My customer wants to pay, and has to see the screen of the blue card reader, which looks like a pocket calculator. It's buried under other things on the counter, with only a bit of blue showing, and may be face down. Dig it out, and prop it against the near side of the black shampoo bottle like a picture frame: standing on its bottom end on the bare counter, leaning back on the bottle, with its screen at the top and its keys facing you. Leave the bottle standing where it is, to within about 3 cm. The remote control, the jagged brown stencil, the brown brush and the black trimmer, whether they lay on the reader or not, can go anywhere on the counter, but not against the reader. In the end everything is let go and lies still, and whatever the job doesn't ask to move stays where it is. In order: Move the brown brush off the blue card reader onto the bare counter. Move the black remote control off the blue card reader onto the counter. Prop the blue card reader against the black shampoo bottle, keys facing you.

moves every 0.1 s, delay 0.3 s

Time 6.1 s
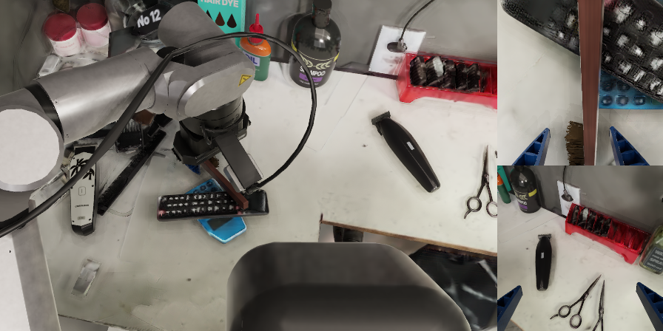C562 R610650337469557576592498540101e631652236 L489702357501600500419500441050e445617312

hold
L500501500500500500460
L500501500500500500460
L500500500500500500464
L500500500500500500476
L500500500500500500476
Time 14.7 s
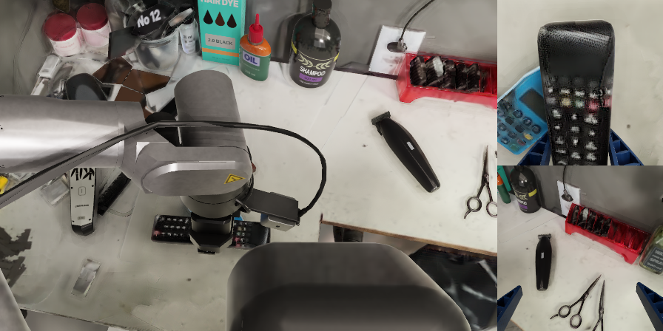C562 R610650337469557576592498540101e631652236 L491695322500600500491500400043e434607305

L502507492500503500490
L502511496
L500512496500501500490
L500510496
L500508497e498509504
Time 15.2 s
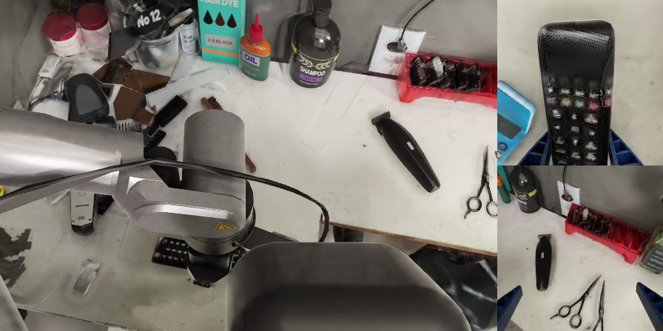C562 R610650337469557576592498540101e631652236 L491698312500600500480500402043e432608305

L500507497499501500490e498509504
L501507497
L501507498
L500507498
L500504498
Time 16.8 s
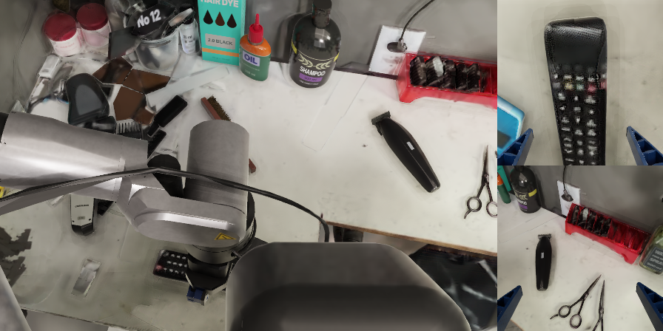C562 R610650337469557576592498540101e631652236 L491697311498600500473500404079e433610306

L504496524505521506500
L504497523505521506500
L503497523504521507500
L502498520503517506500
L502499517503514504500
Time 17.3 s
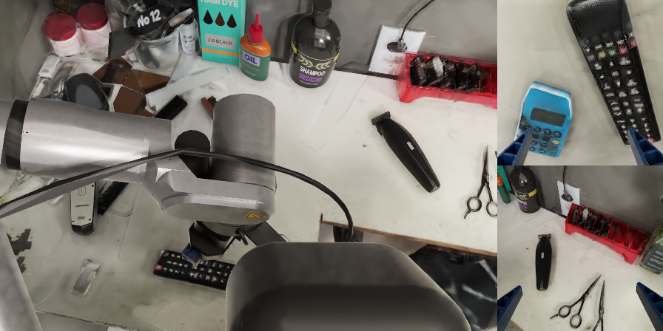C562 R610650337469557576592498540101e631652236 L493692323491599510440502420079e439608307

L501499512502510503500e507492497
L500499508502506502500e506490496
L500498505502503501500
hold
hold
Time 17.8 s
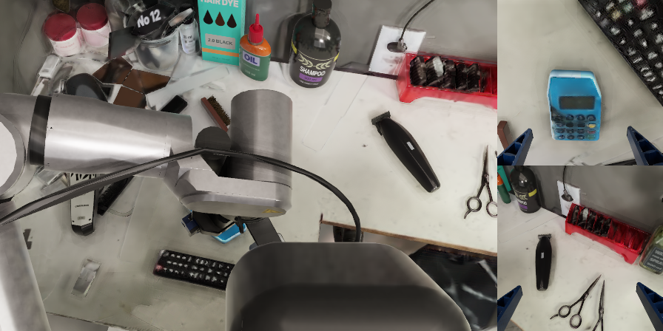C562 R610650337469557576592498540101e631652236 L494691331487597518420500439079e444608308

hold
L500511501
L499521502
L497524501
L498514500
L499511499
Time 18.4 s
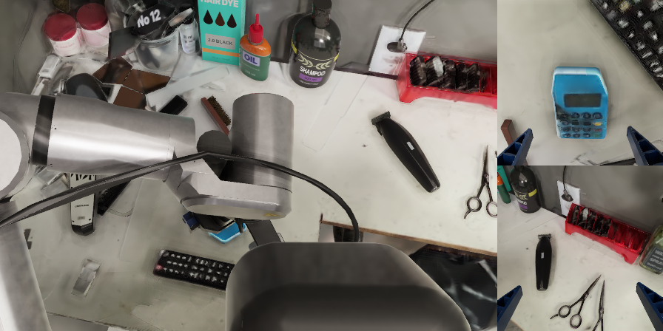C562 R610650337469557576592498540101e631652236 L494694333487597520419501441079e444607308

L499512500
L498512500499499500500
L499510500
L500508501
L500507501
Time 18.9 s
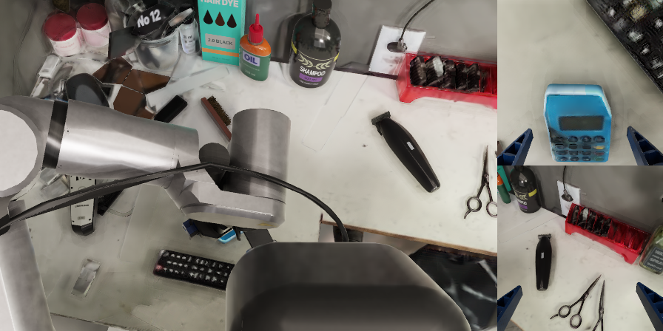C562 R610650337469557576592498540101e631652236 L494701333486597520419501441079e445611310

L499507501
L499507500
L499506500e504499500
L500504500e504498500
hold
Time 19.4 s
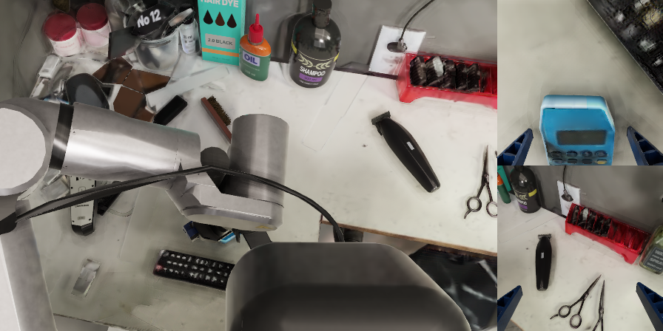C562 R610650337469557576592498540101e631652236 L493705333486597519420501441079e446613311

hold
hold
L500499500500500500460
L500500500500500500460
L500500500500500500460
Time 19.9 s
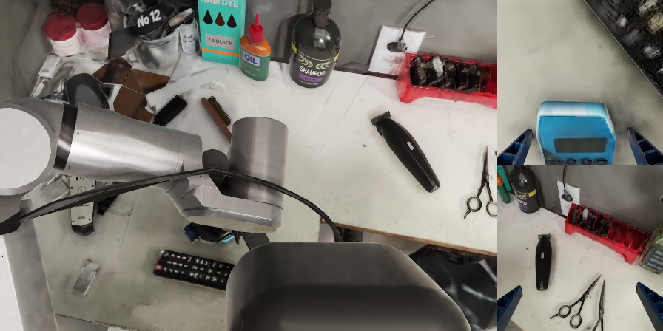C562 R610650337469557576592498540101e631652236 L493706333486597519420500440079e446612311

L500500500500500500460
L500500500500500500460
L500500500500500500460
L500490500
L500480500
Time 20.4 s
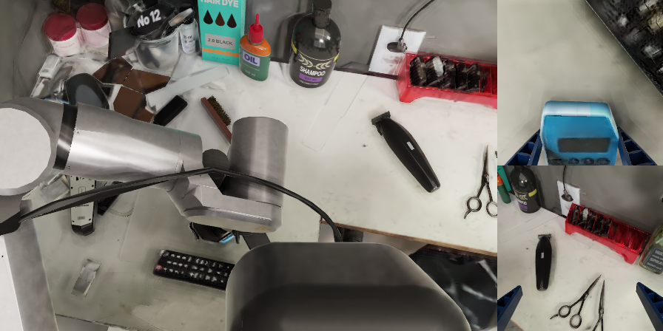C562 R610650337469557576592498540101e631652236 L493706333486597519420500440059e446612310

L503465506501496497490
L506456509502492494490
L510465516503487490490
L513478519503483487490
L512486520502482486490
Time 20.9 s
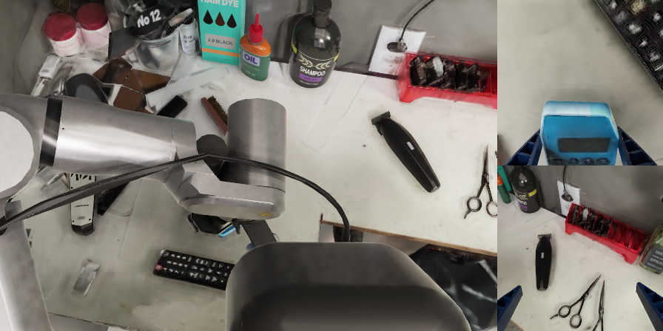C562 R610650337469557576592498540101e631652236 L494697334488598518422502437059e444609309

L512489519502482485490
L512491519502482485490e488510502
L512491519502482486490e489511503
L512492520502482486490
L513492520502482486490
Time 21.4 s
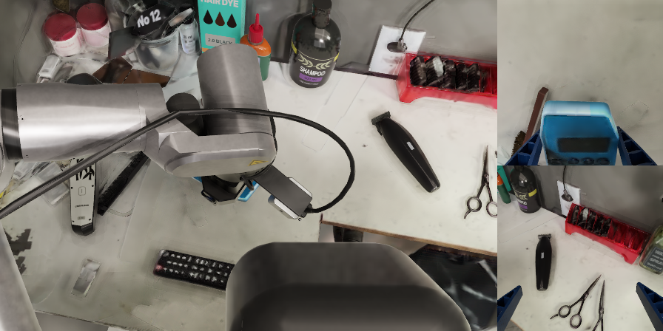C562 R610650337469557576592498540101e631652236 L500687344505598521448521417059e439607306

L512492520502482486490
L512492520503482486490
L511493520503482486490e492511502
L511495519502483486490e492513504
L512497519502483485490
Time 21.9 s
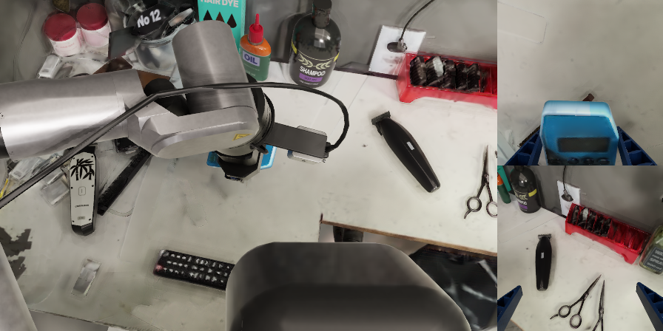C562 R610650337469557576592498540101e631652236 L507683354521593529486532406059e435610307

L512496520503482486490
L511498519502482486490
L511500518502483486490
L510502518502483487490
L511502517502483487490
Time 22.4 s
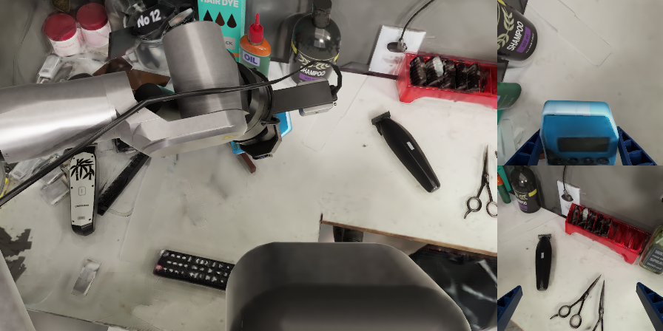C562 R610650337469557576592498540101e631652236 L513680364533584543527535410059e433614308

L512503518502483487490e504514507
L512504518502483487490e506517508
L512504518502483486490
L512504519502483486490
L512504519502483486490
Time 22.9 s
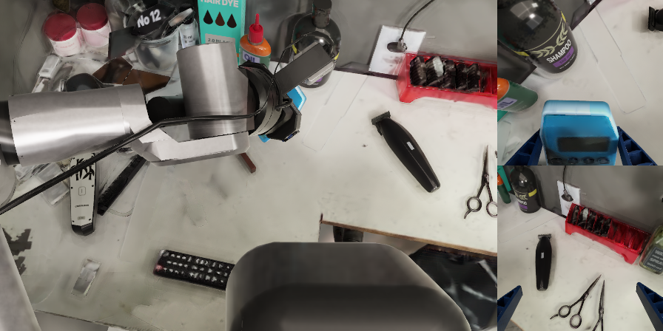C562 R610650337469557576592498540101e631652236 L519680375536573558563526427059e435618310

L511504518502483486490
L511504518502483487490e513559511
L512505518502482486490e520582508
L511507514500484485490
L508506512500487488490
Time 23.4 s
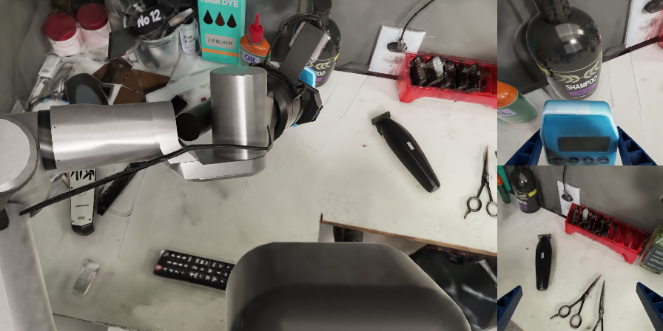C562 R610650337469557576592498540101e631652236 L525682385532561572588509453059e441629314

L505503509500491492490
L504503505499494494490
L501500503500496497490e508513497
Le504507498
hold
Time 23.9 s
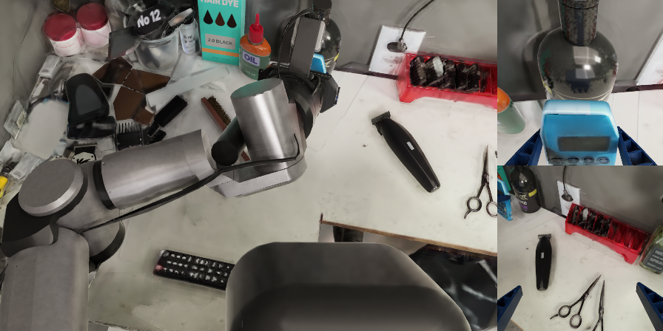C562 R610650337469557576592498540101e631652236 L530683392526554580596493474059e451656315

hold
hold
L500504503
L500509506
L501510505
L501508503e509520494
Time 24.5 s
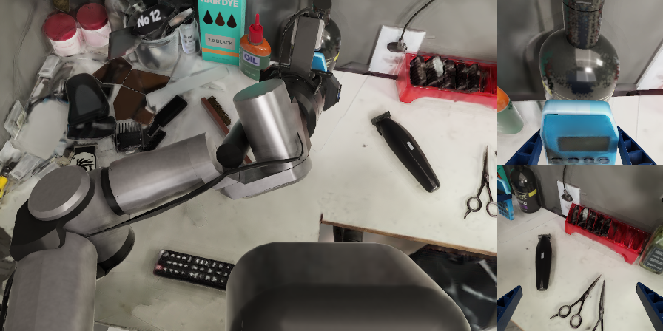C562 R610650337469557576592498540101e631652236 L530684392525554581597491476059e453659314

L501507503e510522493
L501508502
L500506504
L501505503
L501504502e505509496
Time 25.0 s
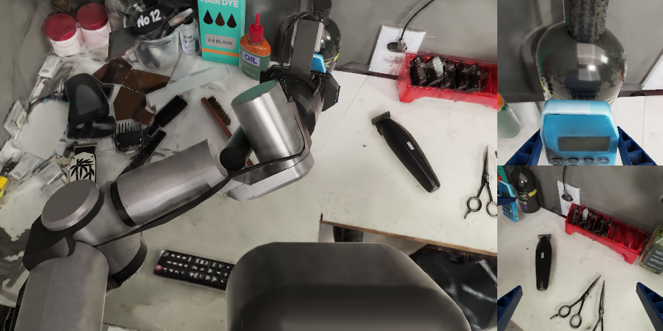C562 R610650337469557576592498540101e631652236 L530688395524554581597491476059e456665312

L501502501e505508497
hold
hold
hold
hold
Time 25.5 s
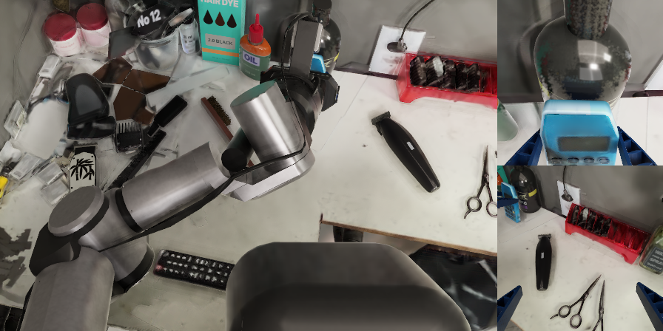C562 R610650337469557576592498540101e631652236 L530689396525554581597491476059e457667311

L500500500500500500525
L500500500500500500525
L500501499500500500520
L500501499
hold
hold
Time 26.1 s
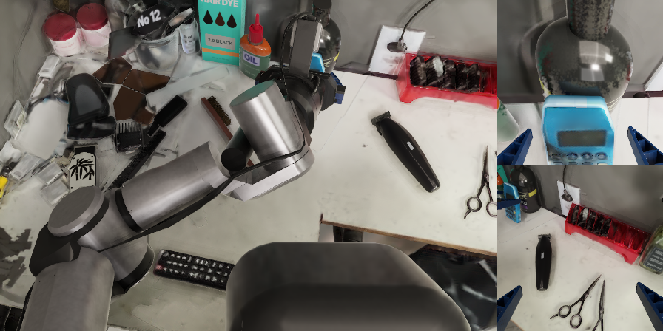C562 R610650337469557576592498540101e631652236 L530689396525554581597491477081e457668311

hold
L499499494500501500500
L497498487500502500500
L494497479500504500500
L492497473499505500500
L492497475500504500500e487513492
L493496480500503500500e492514492
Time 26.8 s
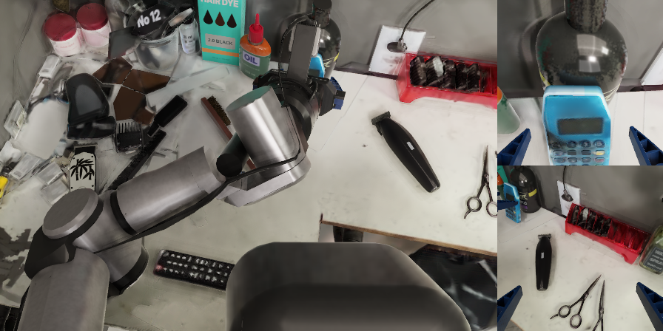C562 R610650337469557576592498540101e631652236 L529688392527554580596491474083e454669311

L495498486
L497498491
L498499496
hold
hold
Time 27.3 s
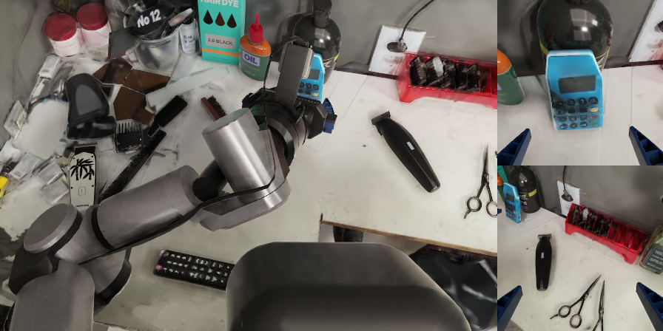C562 R610650337469557576592498540101e631652236 L526687381531554578595491469083e448673308

hold
hold
hold
hold
hold
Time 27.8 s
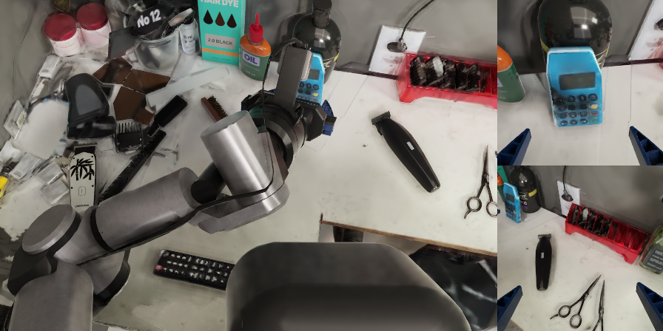C562 R610650337469557576592498540101e631652236 L526687381531554578595491469083e448674308

hold
hold
hold
hold
hold
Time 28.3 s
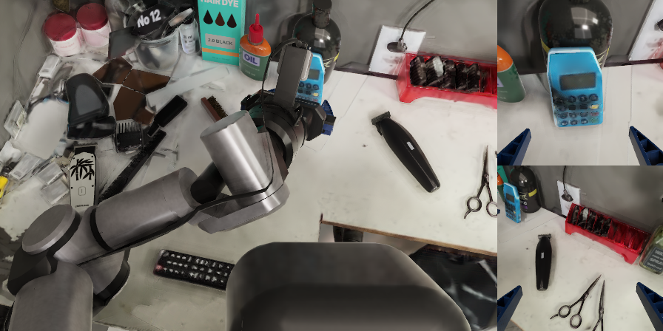C562 R610650337469557576592498540101e631652236 L526687381531554578595491469083e448674308

hold
hold
hold
hold
hold
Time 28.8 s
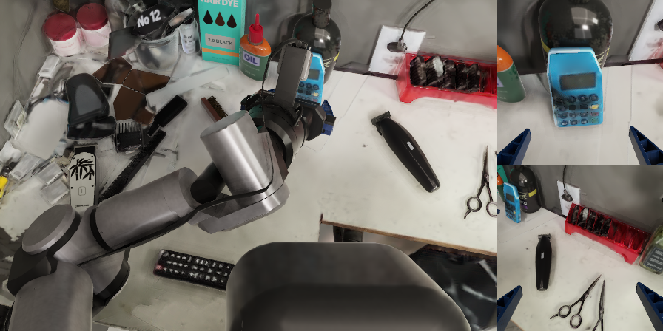C562 R610650337469557576592498540101e631652236 L526687381531554578595491469083e448674308

done
